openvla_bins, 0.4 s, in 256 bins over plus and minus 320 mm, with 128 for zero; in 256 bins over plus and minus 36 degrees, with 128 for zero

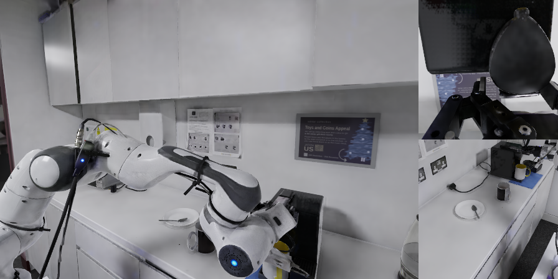R 239 225 689, 56 -5 83, -83 -10 55, 69. Camera 559, 0 -99 -12

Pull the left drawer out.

112 126 116 130 128 131 205
